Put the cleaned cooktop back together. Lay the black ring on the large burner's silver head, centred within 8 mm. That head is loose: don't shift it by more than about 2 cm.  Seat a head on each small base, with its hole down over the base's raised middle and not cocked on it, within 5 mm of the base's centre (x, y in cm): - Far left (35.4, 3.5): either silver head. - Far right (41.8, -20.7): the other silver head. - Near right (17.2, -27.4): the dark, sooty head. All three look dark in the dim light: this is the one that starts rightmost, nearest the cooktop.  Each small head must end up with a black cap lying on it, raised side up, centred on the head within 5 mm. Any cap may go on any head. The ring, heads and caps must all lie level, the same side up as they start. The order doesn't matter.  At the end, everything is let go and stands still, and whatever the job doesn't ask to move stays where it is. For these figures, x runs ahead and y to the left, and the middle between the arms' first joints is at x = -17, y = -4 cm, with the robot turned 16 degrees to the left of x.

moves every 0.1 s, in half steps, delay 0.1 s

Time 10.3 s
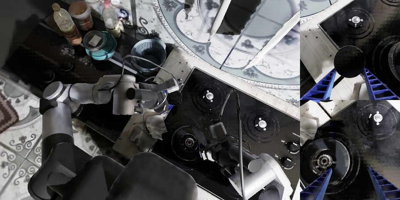C572 R560718282480584550593499538082e601677195 L525718322561577521533500405060e426689312

R615514459509512504500 L627506451500508500490
R619514457509512504500 L624516451500508500490
R616514456509514504500 L623520452500510500490
R602510464509514504500 L622532450498512501490
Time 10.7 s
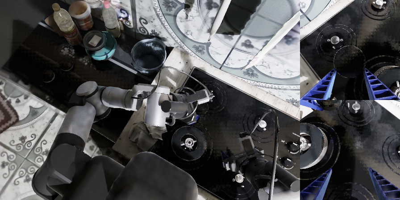C572 R582721274481580557595499532082e597674173 L551720312562576517527500404060e452691312

R585510470508510505500 L621538453500512500490
R559506478505508504500 L600550461501510502490
R542504484502506503500 L583556467501508502490
R518502491 L548552483
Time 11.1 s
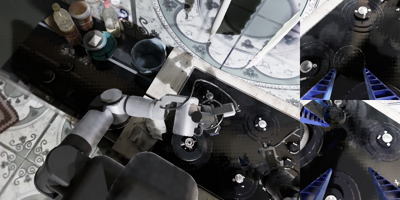C572 R597722268483576562596500527082e592677166 L574728303564576512519500402060e469691305

R508502498 L523542491500502500490e511494498
L505532501e496490509
L499524503
L500512500
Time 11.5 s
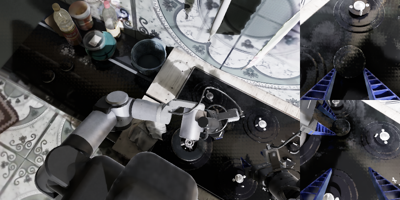C572 R599722268483576562597500526082e592677165 L579736301564576512517501401060e473691303

L500506500
hold
hold
hold
L500500500498500501523
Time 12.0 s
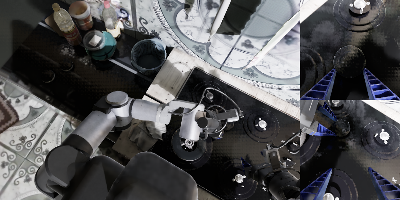C572 R599722268483576562597500526082e592677165 L579737301564576512517501402060e473691303

L500500500498500501523
L500498500500500500516
hold
L496478500e499474517
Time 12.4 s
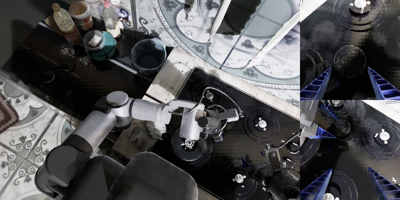C572 R599722268483576562597500526082e592678165 L579737301563576511518500402081e472690304

L492458502e498464524
R489500513 L468434521502498499500
R479502527 L441426531500494500500
R462500549 L415436549502490499500
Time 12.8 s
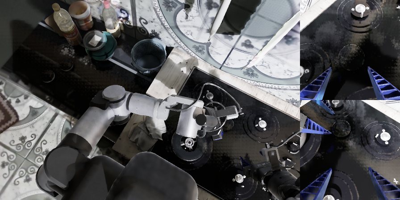C572 R598723269483576562597501525082e592678167 L573728303563577512519500402081e469686308

R451502562 L399452549501490497500
R443504579 L383476554500488500500
R442506589 L383484554500488500500
R450506584 L382494552500488500500e386512508
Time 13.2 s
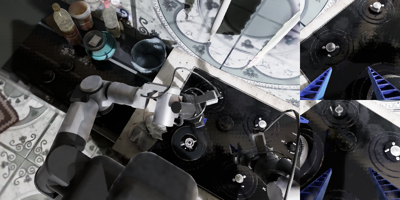C572 R589724283483576562597501525082e597679177 L552720314562577517527500404081e451684315

R466510572 L380498553500488500500e382512499
R482510551 L378504550500490500500
R490506534 L379504552500490500500
R498504515 L379508547500490500500
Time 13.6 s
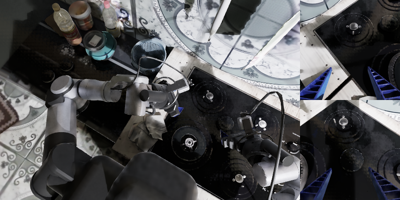C572 R582726296483576562596500526082e598682191 L528720325560577522535500406081e427684315

R500502504 L379510547500490500500
R500500500 L375514545500490500500
L374516546500488500500
L373518541500488500500e394454429
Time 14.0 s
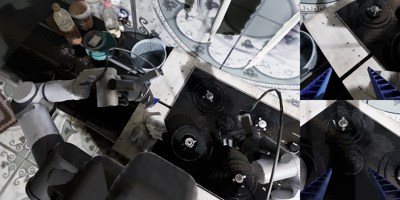C572 R582726297483576562597501526082e598683193 L500722336559576527542500409081e399676305

L374520539500486500500e407452423
L373524537498484501500
L369526535499484503500
L366526534499480503500
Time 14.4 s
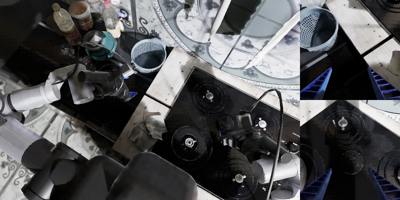C572 R582726297483576562597500526082e598683193 L475726343557576532550500413081e382668289

L367526531498478501500
L369526527500476500500
L368526526500474500500
L369528523498474501500
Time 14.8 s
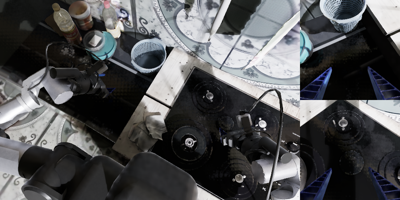C572 R582726297483576562597500526082e598683193 L452730348551576539561500421081e374669274

L367528524498474501500
L369528523500472500500
L368528521500470500500
L370530520500470500500
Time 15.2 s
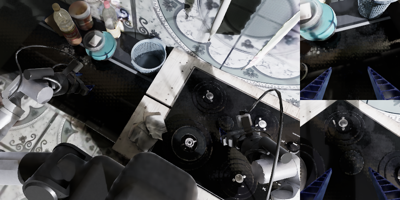C572 R582726297483576562597500526082e598683193 L423737353542576549576500435081e372673260

L369530523500470500500
L370530525500470500500
L370530525500468500500
L373532525500472500500
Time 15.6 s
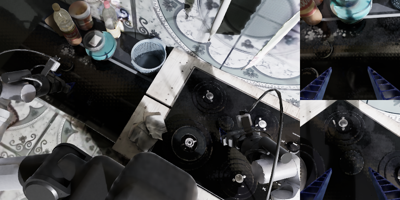C572 R582726297483576562597500526082e598683193 L400743357532577556587500450081e372675256

L374532527500474500500
L388532523499480498500
L404530518499488498500
L433522512500492500500
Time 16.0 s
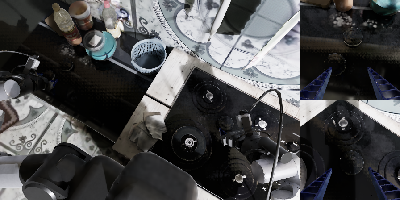C572 R582726297483576562597500526082e598683193 L376749362524577560593500463081e374679258

L454514509
L481506504
L495502503
hold
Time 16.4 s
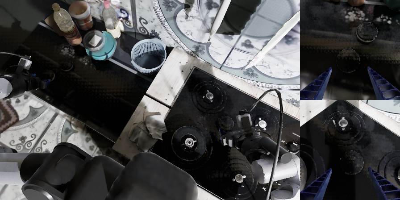C572 R582726297483576562597500526082e598683193 L368752363521577560594500466081e375681262

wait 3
R503520505 L498518508
R504538511 L495536515
R502546508 L497542511
R502540503 L499538505
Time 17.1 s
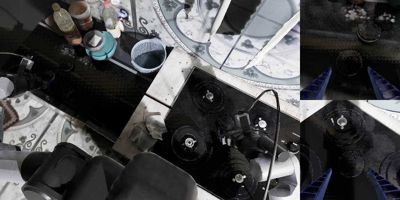C572 R582730299483576563596500526082e598685193 L368756365522577560594501465081e376684265

R502536499 L498534501
R503534498 L498530501
R502522499 L500518500
R502508499 L500508500
